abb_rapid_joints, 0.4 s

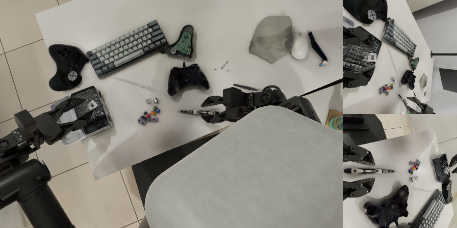R joints 28 -20 7 -135 33 35 69, 263 -109 32, 23 60 -77, 93 -36 0, 32. L joints 9 21 22 -101 -6 10 -84, 393 266 84, 37 -79 -50, -90 -43 0, 42. Camera 165 45 833, 15 -5 -99, -31 -95 0
T_ROB_R: MoveAbsJ [28.5,-19.8,7.2,-135.4,32.8,35.4,68.7], vmax, fine, tool0;
T_ROB_R: g_MoveTo 32.4;
T_ROB_L: MoveAbsJ [8.6,21.2,21.7,-100.8,-6.2,10.2,-84.0], vmax, fine, tool0;
T_ROB_L: g_MoveTo 41.8;

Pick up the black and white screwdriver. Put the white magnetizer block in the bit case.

T_ROB_R: MoveAbsJ [28.5,-20.6,7.6,-134.3,31.4,35.0,67.0], vmax, fine, tool0;
T_ROB_R: g_MoveTo 31.9;
T_ROB_L: MoveAbsJ [9.0,22.7,20.2,-99.4,-4.7,9.2,-81.8], vmax, fine, tool0;
T_ROB_L: g_MoveTo 41.2;
